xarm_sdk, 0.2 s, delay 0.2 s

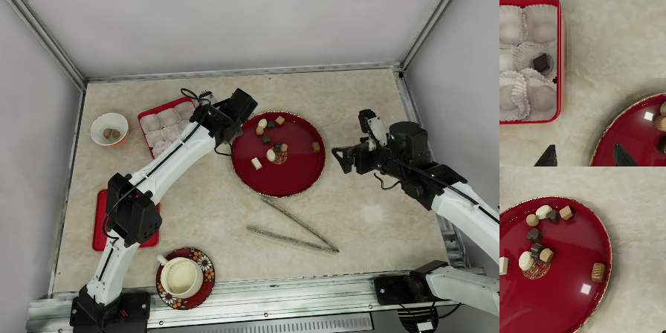R 351 -248 183, 66 40 -63, 36 -91 -20, 90. L 456 100 129, 53 15 -84, 36 -93 6, 40. Camera -10 37 927, 40 -2 -92, -6 -100 0
right.set_servo_cartesian([350.9, -248.2, 183.1, -162.2, -48.2, 8.2])
right.set_gripper_position(850)
left.set_servo_cartesian([456.1, 100.5, 128.7, 175.8, -32.8, 23.5])
left.set_gripper_position(378)

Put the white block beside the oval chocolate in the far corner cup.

right.set_servo_cartesian([350.9, -248.2, 183.2, -162.2, -48.3, 8.2])
left.set_servo_cartesian([422.1, 52.5, 125.8, 169.2, -37.6, 34.0])
left.set_gripper_position(366)
